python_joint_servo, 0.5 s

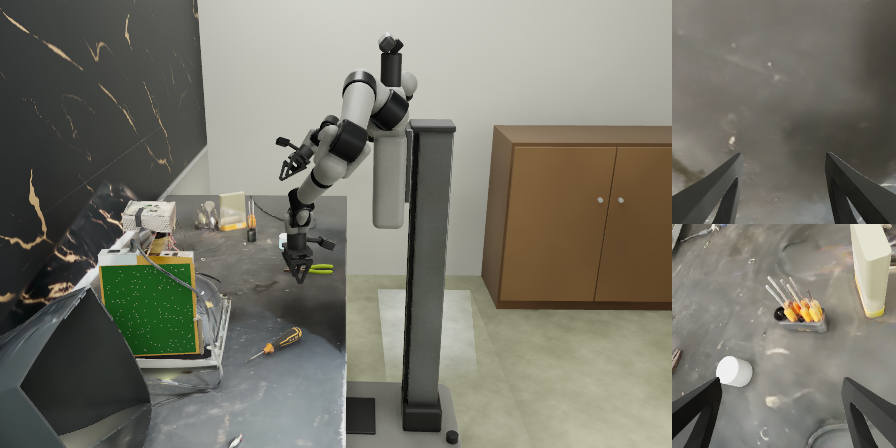R joints 44 56 58 -127 56 53 -51, 389 -361 201, 57 56 -60, 40 -83 -40, 76. L joints -39 69 -83 -117 -59 -8 -53, 287 200 63, -1 4 -100, -37 93 5, 53. Torso joints 705. Base. Camera 95 1886 842, 5 -94 -34, -100 -5 0
right.servo_j([0.769, 0.984, 1.011, -2.223, 0.973, 0.921, -0.894])
right.gripper.move(0.076)
left.servo_j([-0.684, 1.199, -1.456, -2.046, -1.032, -0.147, -0.925])
left.gripper.move(0.053)
torso.move(0.705)
base.move(0.000, 0.000, 0.000)

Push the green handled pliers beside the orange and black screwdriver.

left.servo_j([-0.650, 1.044, -1.439, -2.057, -1.048, -0.166, -1.042])
left.gripper.move(0.054)
